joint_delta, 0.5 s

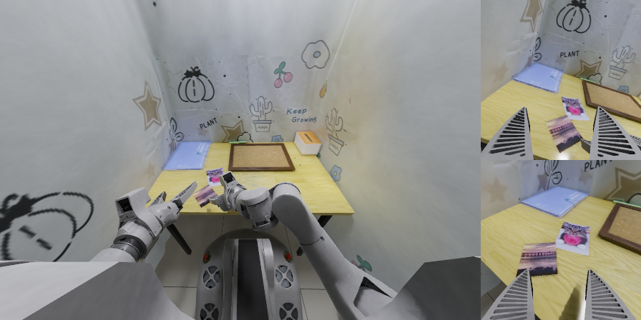R joints -72 -9 -39 -137 46 -78 -47, 278 122 62, 62 42 -66, 56 -83 0, 98. L joints 141 -17 -10 -168 -16 32 -11, 214 259 173, 93 0 -37, 11 -95 29, 119. Camera -112 23 572, 78 1 -63, 0 -100 -2

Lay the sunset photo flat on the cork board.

R568548428613492546491501 L500500500500500500500501
